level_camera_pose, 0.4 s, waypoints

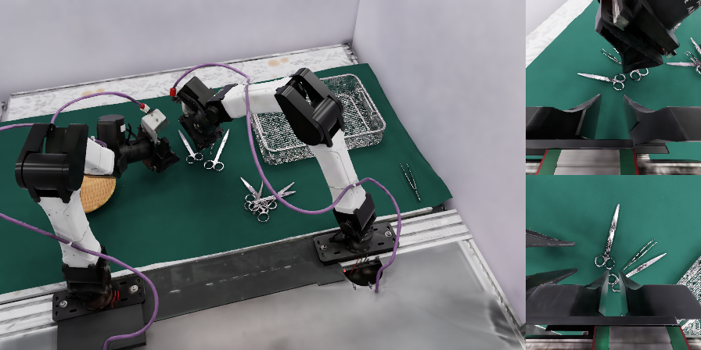R -169 958 861, -39 83 41, 73 1 68, 20. L -246 952 831, 70 38 61, 65 2 -76, 45. Camera 1008, 0 78 62, 100 0 0
R458740465461583541573501568020 L439738458570538561565502424045

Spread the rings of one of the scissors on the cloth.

R458739465462583541573500568020 L441740456573537558562499422045
